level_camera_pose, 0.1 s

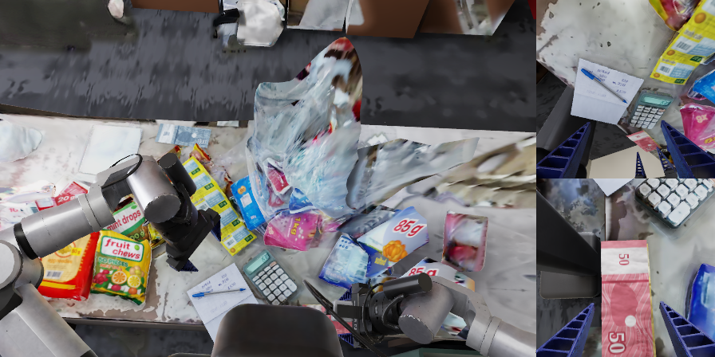R 183 1063 124, -50 86 3, 5 0 100, 77. L -137 953 255, 21 97 -15, 56 0 83, 84. Camera 1100, 1 91 42, 100 -1 0
R546766281450586503505500600077 L466738314521597485556500583084

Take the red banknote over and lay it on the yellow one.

R540754281450587503505500600078 L466738314521597485556501583085
